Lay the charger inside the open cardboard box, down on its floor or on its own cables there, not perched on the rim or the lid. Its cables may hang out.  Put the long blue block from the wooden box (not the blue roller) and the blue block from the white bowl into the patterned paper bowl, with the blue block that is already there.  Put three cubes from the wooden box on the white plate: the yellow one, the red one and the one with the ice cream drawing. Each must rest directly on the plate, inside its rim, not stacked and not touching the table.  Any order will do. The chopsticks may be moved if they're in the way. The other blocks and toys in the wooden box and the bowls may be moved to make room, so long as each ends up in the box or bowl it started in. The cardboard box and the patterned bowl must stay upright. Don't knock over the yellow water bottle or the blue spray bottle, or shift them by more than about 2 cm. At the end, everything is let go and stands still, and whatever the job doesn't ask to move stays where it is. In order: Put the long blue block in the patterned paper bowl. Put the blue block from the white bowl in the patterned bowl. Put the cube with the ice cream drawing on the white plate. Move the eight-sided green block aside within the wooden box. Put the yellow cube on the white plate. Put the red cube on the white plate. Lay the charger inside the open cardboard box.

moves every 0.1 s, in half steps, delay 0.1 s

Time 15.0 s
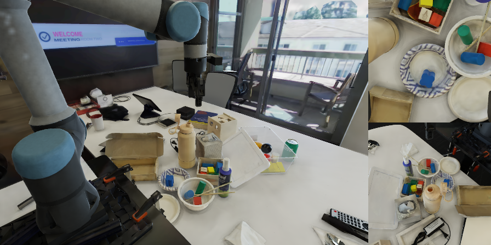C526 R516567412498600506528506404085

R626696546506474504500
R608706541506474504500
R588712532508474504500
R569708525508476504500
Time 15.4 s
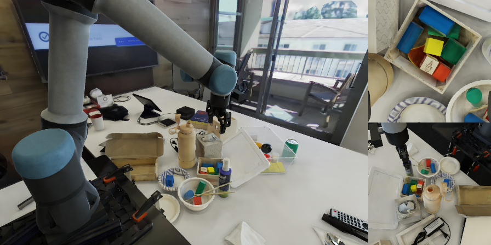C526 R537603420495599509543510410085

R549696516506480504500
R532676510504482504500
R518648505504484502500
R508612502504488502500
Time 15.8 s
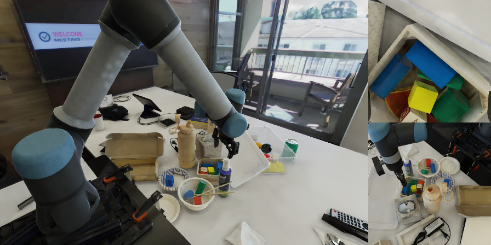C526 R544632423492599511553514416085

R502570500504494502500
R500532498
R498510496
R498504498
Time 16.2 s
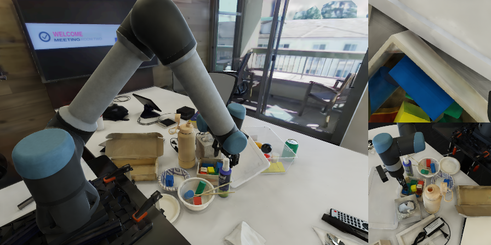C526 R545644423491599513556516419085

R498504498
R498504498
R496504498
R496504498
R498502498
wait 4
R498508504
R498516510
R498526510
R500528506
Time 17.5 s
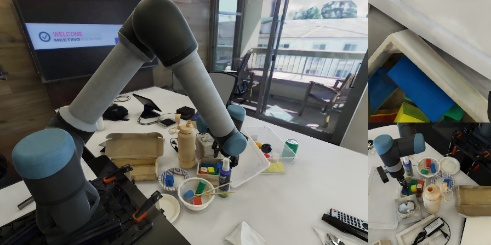C526 R544646424490599513556516418085

R500532502
R502532502
R502532504
R504522504
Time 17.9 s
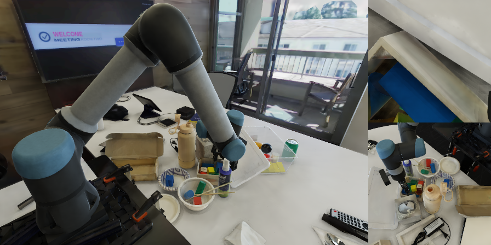C526 R544653424490599513556516418085

R504512502
R504506502
R508504502
R512502501
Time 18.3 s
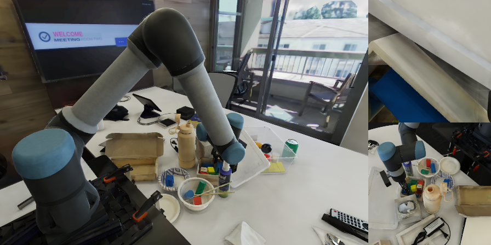C526 R544655424490599513556516418085

R510498491
R503498480
R501476484495500484500
R504452494490502467500
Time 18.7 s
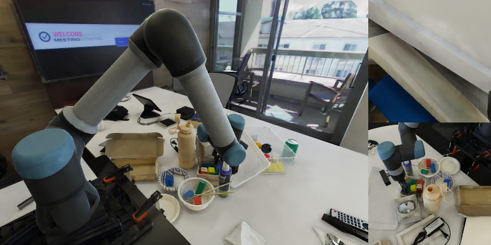C526 R545655421492599513556515418085

R490438509490502469500
R473442515495502484500
R475462515502540498500
R490480507504578504500
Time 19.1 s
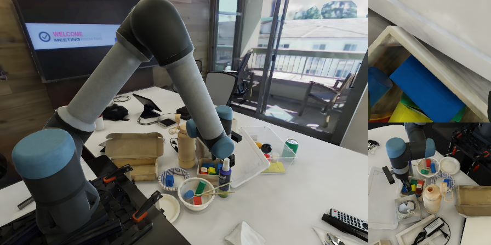C526 R542645423505600508553504415085

R502494504506608508500
R502494502506608508500
R502494504504570504500
R502494504502530500500
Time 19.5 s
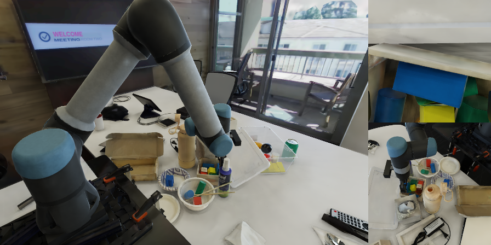C526 R541645423505600508491508401085

R502494504
R502496502
R502496502
R502496502
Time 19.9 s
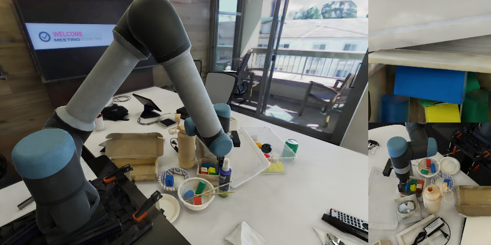C526 R542645423506600508491508401085

R500496502
hold
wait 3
R502506500498498496485
R502512500497496490485
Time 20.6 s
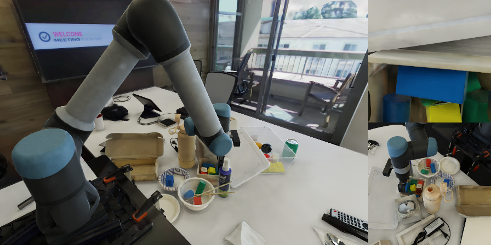C526 R542645423506599508491508401084

R502512500496496492486
R498512500
R498514500
R496518500
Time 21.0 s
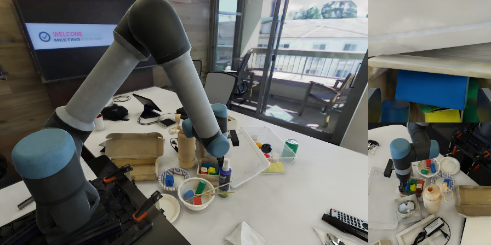C526 R542646423510599507493507400070

R498516500
R498516500
R498514500
R498514500
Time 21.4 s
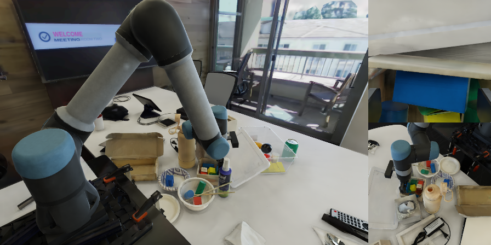C526 R542648423510599507493507400070

R500512500
R500512500
R500510500
R500508500
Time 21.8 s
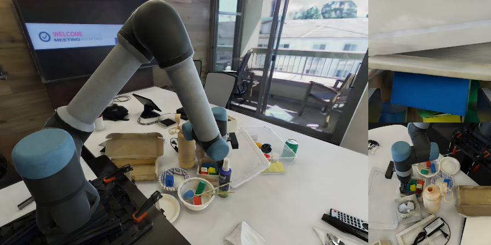C526 R542649423510599506493507400070

R500508500
R500510500
R498510500
R500510500
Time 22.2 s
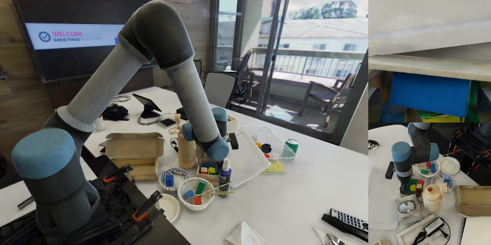C526 R542650423510599506493507400070

R500508500
R500510498
R498510498
R498510498
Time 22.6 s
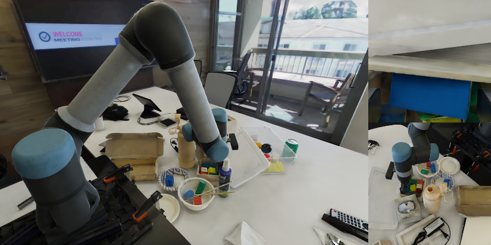C526 R542651423510599507493507400070

R498508498
R498510498
R498512498
R498510500
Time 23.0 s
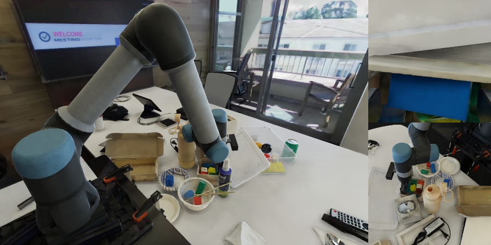C526 R542652423510599506493507400070

R500506500
hold
hold
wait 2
R502500500500500500477
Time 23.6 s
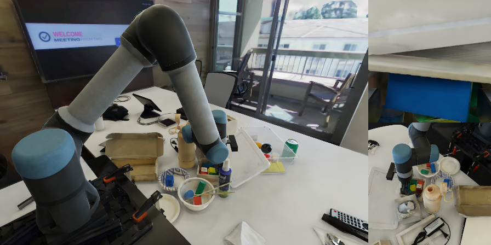C526 R542652423510599506493507400070

R502500500500500500477
R500500500500500500478
R498498498500500500487
R498498498500500500487
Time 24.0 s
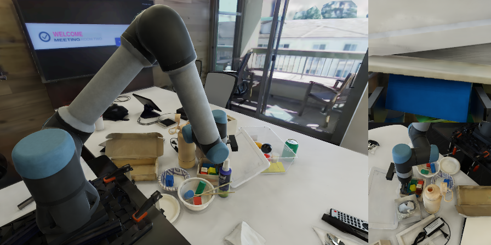C526 R542652423510599506493507400060

R498498498500500500487
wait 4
R500486500
R500472500
R500438500
R500412500
R484388495496512492490
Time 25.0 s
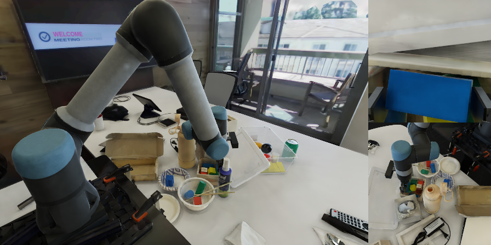C526 R542643423510599506493507400060

R467382488493524482490
R441386481491534474490
R431392479491534474490
R415402478491530478490
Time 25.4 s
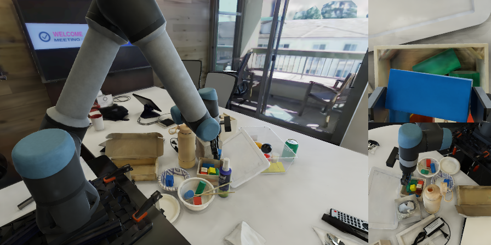C526 R533624420523597499477504403060

R411408476493524482490
R405412475497514488490
R405414475498506494490
R439444485
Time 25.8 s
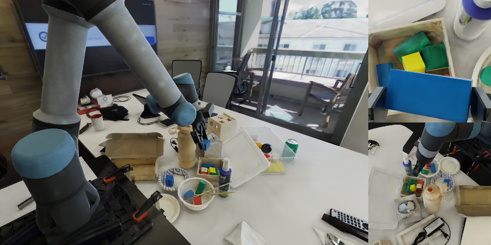C526 R517607415531595493467504406060

R474474495
hold
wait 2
R496510502
R486540501
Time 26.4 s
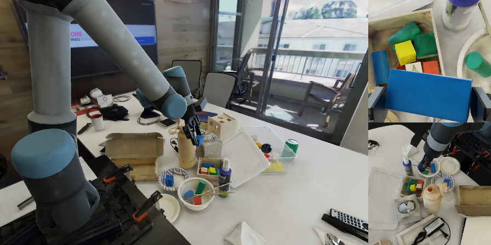C526 R514604414531595492467503406060

R472580499
R452614494498498500490
R437630487
R421632480
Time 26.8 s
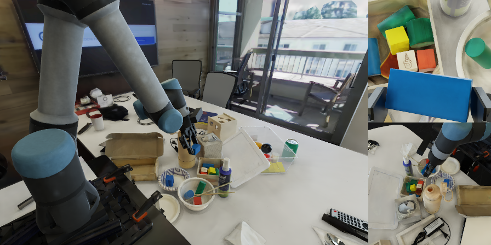C526 R507622413532595492468503405060

R415620474498498500490
R417600470
R431572473
R453544480
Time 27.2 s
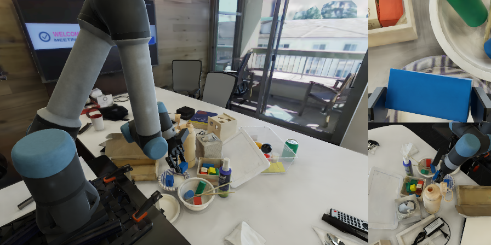C526 R493640409532594492468502405060

R476520491
R492506498
hold
hold
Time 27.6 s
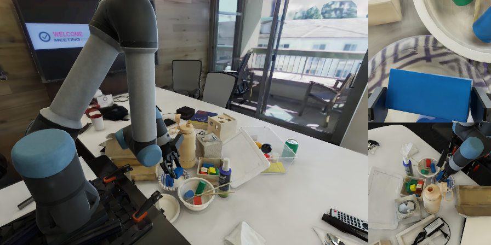C526 R490643407532594492468502405060

hold
R500514500
R500526500502500502490
R500534500504500502490
R500532500506502502490
R502532500506502500490
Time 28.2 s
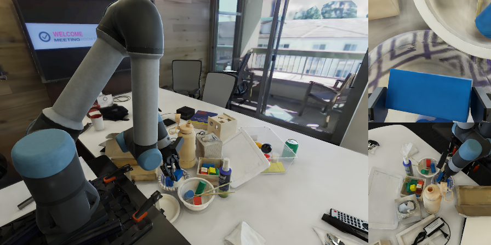C526 R489648407531595493468504405060

R502532500
R502534500
R502534500
R502528500
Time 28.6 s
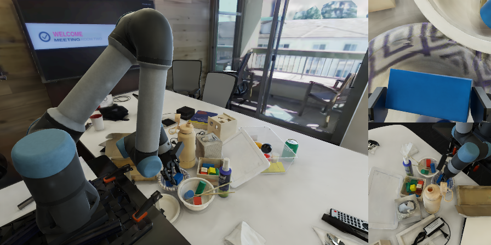C526 R489653407531595495468505406060

R502518500
R502512500
R504508500
R504504500
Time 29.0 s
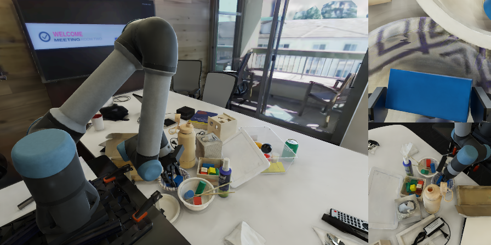C526 R489656407531595495468505406060

R504500500500500500514
R502500500500500500510
R502500500502500500510
hold
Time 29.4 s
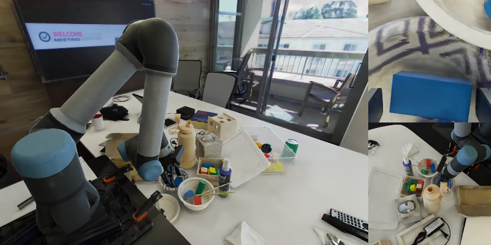C526 R490656407531595495468505406071

hold
hold
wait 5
R498486500
R496474502
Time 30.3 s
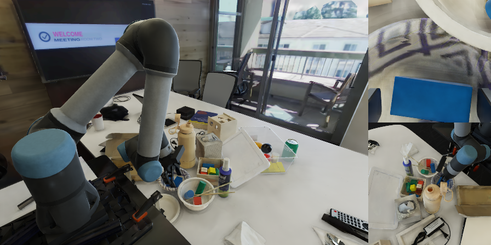C526 R490656407531595495468506406070

R494454502
R492446502
R505418484504512508470
R516396469509526514470
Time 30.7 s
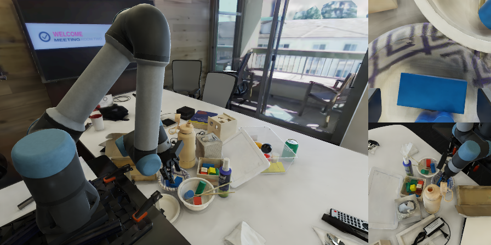C526 R489647407529595495467506406068

R528392451515536521472
R531406447517536519487
R522448463511522513500
R509476484504510504500
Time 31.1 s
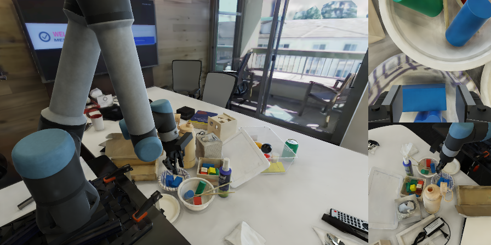C526 R494630398517598499447509416040

hold
hold
hold
hold
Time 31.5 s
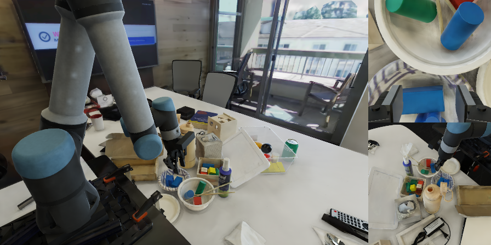C526 R494630398517599499447508416040

R502506496504506504500
R507520484509524516500
R514536467518548533500
R520544453528572545500
R527544445535588554500
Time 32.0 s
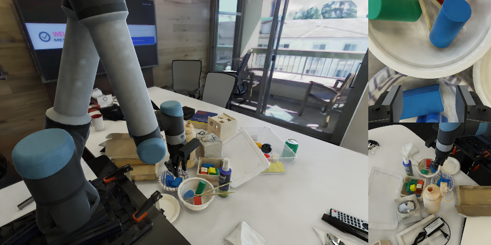C526 R496635394501600506427505432040

R533534446539598558500
R539520448541600558500
R541506450537594552500
R536498458532578540500
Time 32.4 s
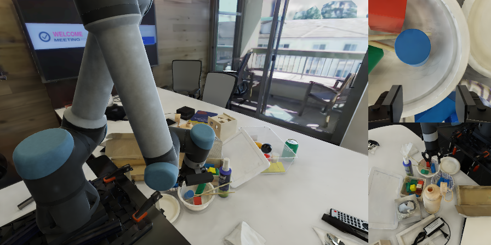C526 R502639384480590538402484486040

R528496469521550525500
R513498487509522512500
R504500494502506504500
hold
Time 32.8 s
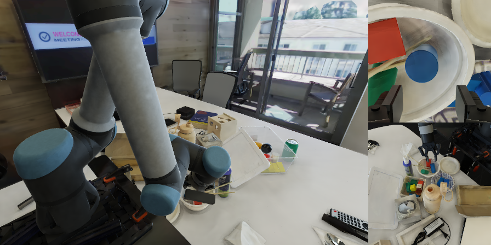C526 R505638381479584550404473505040

hold
hold
hold
R502512500502496498500
R502524500504494498500
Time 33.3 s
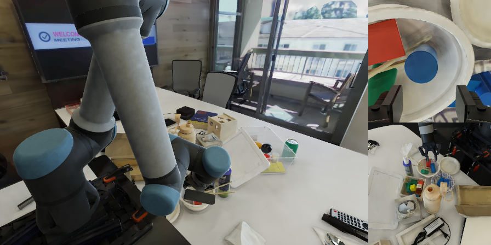C526 R505639381479584550404474505040

R502532500504492498500
R500532504
R500530510
R495530514
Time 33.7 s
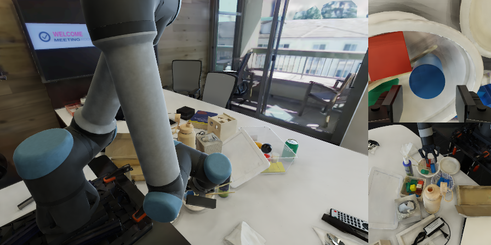C526 R505644381478583551403474501040

R495524512
R496518508
R498512506
R498508504
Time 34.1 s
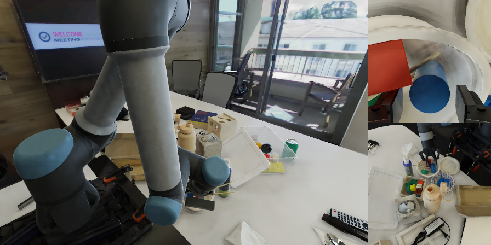C526 R504648383478583551403474501040

R500504504
R500502502500500500477
R500500502500500500477
R498500502500500500479
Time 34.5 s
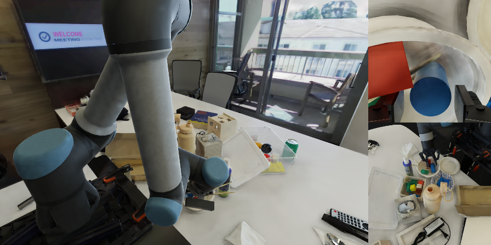C526 R504648383478583551403474501033

R498500502500500500490
R500500502500500500490
R500500500500500500490
hold
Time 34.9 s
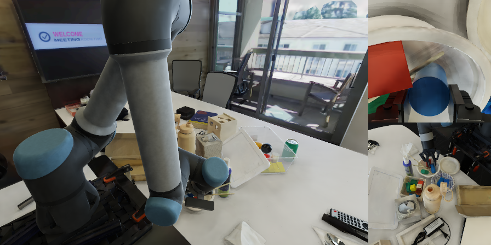C526 R504648383478583551403474501028

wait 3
R502488494
R505476488
R507454486
R505440488
R504432490
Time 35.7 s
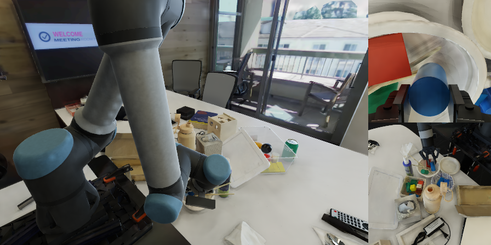C526 R505642382478583551403474501028

R504432490
R496414510486498493490
R487394527471494487490
R473388553459492482490
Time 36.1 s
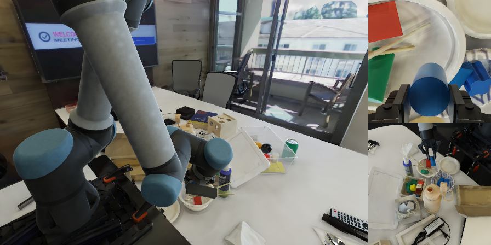C526 R504627383480588544403477502028

R469394563459492482490
R476436547475496489490
R489470521490498496490
hold
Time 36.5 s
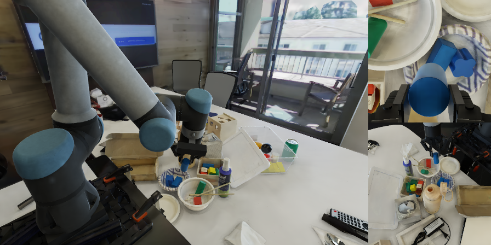C526 R500614391486595527401485502028

hold
hold
hold
R500506506496498500490
R493522524486496499490
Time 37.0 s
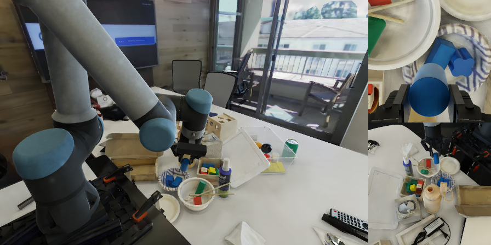C526 R500614391486595527401485502028

R481546551474494499490
R470566577464494494490
R459576592461494488490
R453578598461494482490
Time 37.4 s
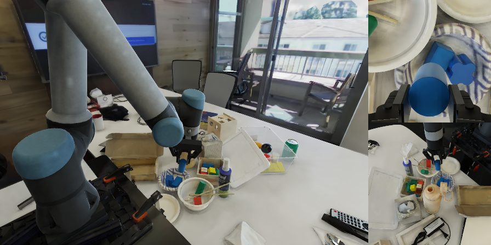C526 R495624403488599508401488501028

R449572594467496478490
R454558580475496477490
R467538554487498483490
R485516525494498492490
